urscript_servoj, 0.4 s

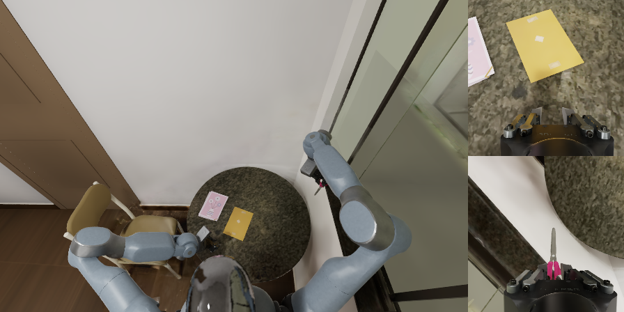R joints 97 64 -144 79 33 36 -74, 489 -460 405, 3 -35 -94, 75 63 -21, 21. L joints -43 -44 104 -124 -102 21 -25, 390 56 56, 31 -38 -87, -77 -63 0, 33. Camera -45 -32 1224, 68 -3 -74, -7 -100 -2
servoj([1.6891, 1.1092, -2.5097, 1.3798, 0.5830, 0.6334, -1.2892]) # right
rq_move(204) # right
servoj([-0.7557, -0.7620, 1.8214, -2.1565, -1.7854, 0.3734, -0.4323]) # left
rq_move(174) # left

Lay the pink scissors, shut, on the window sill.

servoj([1.6939, 1.0643, -2.5373, 1.3385, 0.5428, 0.6869, -1.2806]) # right
rq_move(255) # right
servoj([-0.7588, -0.6633, 1.8764, -2.2894, -1.8096, 0.3507, -0.5630]) # left
rq_move(172) # left
